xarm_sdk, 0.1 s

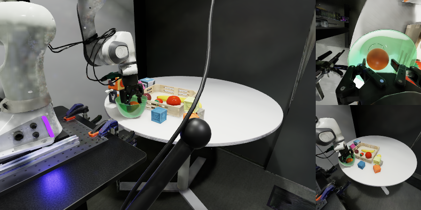R 427 3 45, 3 -15 -99, 98 17 0, 78. Camera -168 -680 437, 69 62 -39, 67 -74 0
arm.set_servo_cartesian([426.8, 3.2, 44.9, 179.9, 8.8, 100.1])
arm.set_gripper_position(788)

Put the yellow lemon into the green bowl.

arm.set_servo_cartesian([426.8, 4.9, 71.4, 180.0, 8.8, 100.0])
arm.set_gripper_position(782)
